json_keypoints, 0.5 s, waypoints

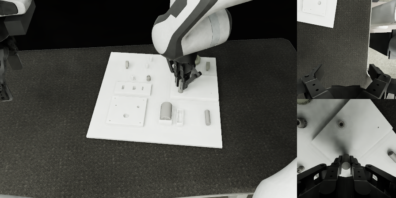R 526 -132 58, -1 -1 -100, -83 -56 1, 15. L 323 255 296, -4 -1 -100, -100 -1 4, 85. Camera -124 14 706, 67 -4 -74, -8 -100 -1
{"right": {"points": [526.9, -131.1, 177.8, 540.1, -122.0, 57.5, 511.1, -141.8, 58.0]}, "left": {"points": [327.3, 257.2, 415.5, 270.2, 255.0, 297.7, 375.0, 255.9, 293.6]}}

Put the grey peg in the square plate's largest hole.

{"right": {"points": [512.8, -101.6, 226.8, 519.9, -96.7, 106.7, 503.4, -108.1, 106.9]}}
